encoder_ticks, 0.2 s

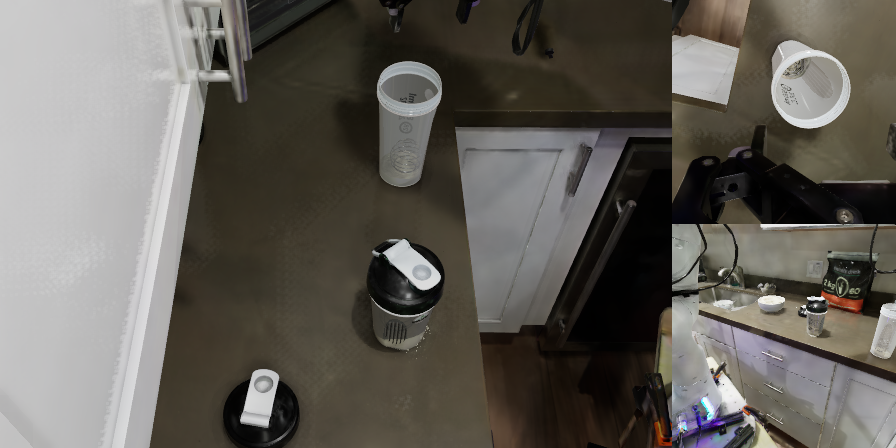R joints -27 18 -6 -74 6 97 23, 588 -339 288, 11 1 -99, 81 57 9, 88. Camera 448 437 906, 19 -56 -80, -95 -32 0
1738,2257,1983,1212,2115,3157,2310,88

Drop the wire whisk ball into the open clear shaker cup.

1738,2256,1983,1211,2114,3157,2309,88
